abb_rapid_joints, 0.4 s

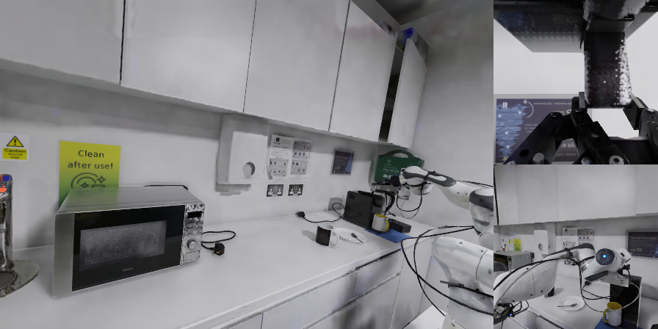R joints 85 -66 -97 -72 -14 143 -56, 642 -573 329, 92 8 -38, -9 100 0, 44. Camera -119 965 501, 86 -50 -10, -49 -86 12
MoveAbsJ [84.6,-66.1,-97.2,-72.2,-14.2,143.1,-55.9], vmax, fine, tool0;
g_MoveTo 44.3;

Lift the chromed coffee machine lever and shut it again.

MoveAbsJ [86.2,-63.8,-99.7,-70.8,-14.4,143.1,-53.1], vmax, fine, tool0;
g_MoveTo 4.2;
